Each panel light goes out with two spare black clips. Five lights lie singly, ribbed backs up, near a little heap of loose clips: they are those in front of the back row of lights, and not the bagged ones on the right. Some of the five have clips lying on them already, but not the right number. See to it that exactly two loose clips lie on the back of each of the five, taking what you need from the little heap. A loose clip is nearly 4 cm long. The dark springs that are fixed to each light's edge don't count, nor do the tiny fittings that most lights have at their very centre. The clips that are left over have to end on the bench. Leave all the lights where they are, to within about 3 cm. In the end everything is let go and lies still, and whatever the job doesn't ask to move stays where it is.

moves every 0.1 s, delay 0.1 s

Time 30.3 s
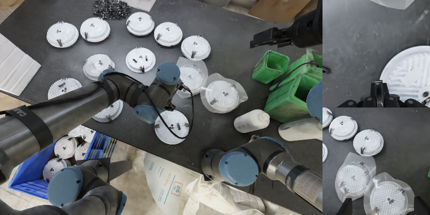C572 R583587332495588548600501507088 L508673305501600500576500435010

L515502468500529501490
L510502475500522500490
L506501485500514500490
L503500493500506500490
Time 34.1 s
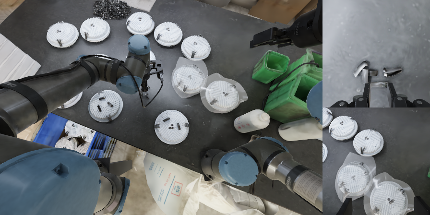C572 R583587332495588548600501507088 L480674337500600500519500402028

L489503509
L497501503
hold
hold
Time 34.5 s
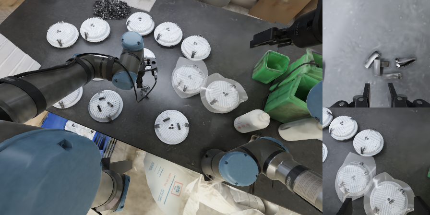C572 R583587332495588548600501507088 L476675341500600500517500401028

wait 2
L500506500
L500512500
L500516499
L500516499
L500515499
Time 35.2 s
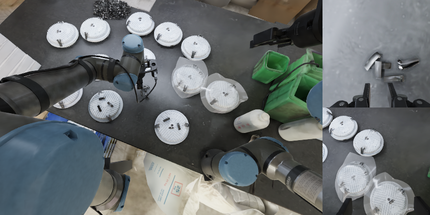C572 R583587332495588548600501507088 L476679341500600500517500401028

L500513499
L500511499
L500510499
L500510500
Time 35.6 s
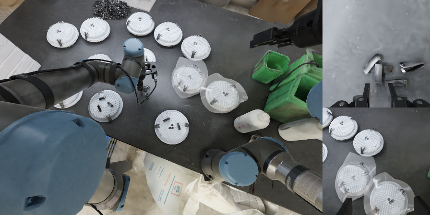C572 R583587332495588548600501507088 L476684341500600500517500401028

L500509499
L500507499
L500505499
L500503500500500500472
